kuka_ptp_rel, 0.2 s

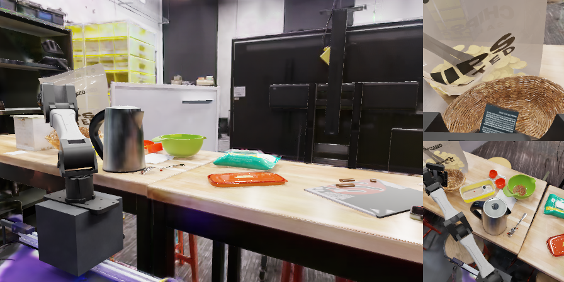R joints 62 159 156 -26 34 28, 399 573 105, 84 37 -40, 33 -93 -17, 44. Camera -469 -600 252, 88 45 -14, 46 -89 2

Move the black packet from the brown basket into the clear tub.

PTP_REL {A1 0.04, A2 0.88, A3 1.67, A4 -1.05, A5 0.06, A6 0.03}
GRIP(38.7)
